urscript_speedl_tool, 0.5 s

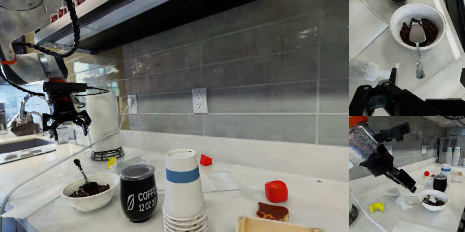R -360 112 624, 44 77 -47, -73 0 -68, 88. Camera 283, -1 9 100, 100 6 0

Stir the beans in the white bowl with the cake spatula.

speedl(in_tool([0.000, -0.001, 0.001, 0.00, 0.00, 0.00]), a=5)
rq_move(1)
